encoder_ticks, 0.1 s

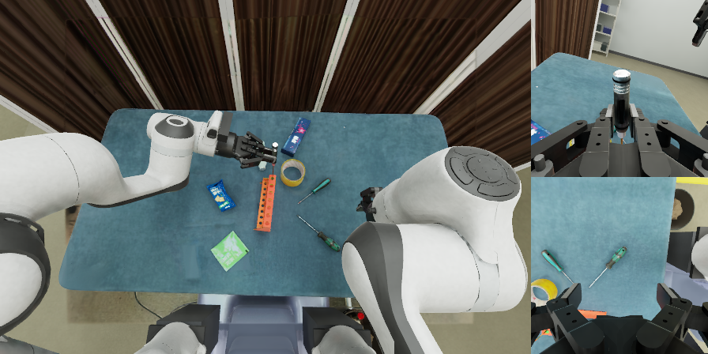R joints 1 -39 1 -154 0 112 45, 323 -242 293, -4 -1 -100, -100 -2 4, 85. L joints 32 33 -41 -116 -63 116 73, 547 -22 207, -12 -96 -27, -96 4 29, 16. Camera 242 -18 848, 34 1 -94, 2 -100 0
2058,1599,2059,291,2046,3328,2564,85,2413,2429,1582,733,1333,3365,2879,16

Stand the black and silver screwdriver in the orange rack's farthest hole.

2058,1599,2059,291,2046,3328,2564,85,2411,2432,1585,732,1334,3366,2881,0
